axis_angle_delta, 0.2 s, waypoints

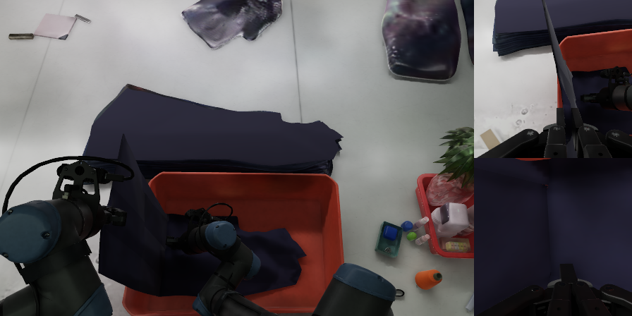R 441 278 63, 8 56 -82, 2 -83 -56, 0. L 389 344 542, 41 5 -91, -4 -100 -8, 9. Camera 146 52 1277, 47 3 -88, 6 -100 0

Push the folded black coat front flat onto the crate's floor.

right position: 0.0 0.0 -0.1; rotation: 0.00 -0.56 -0.83 0.1; gripper: 0.0
left position: 0.0 -0.2 -0.2; gripper: 0.0
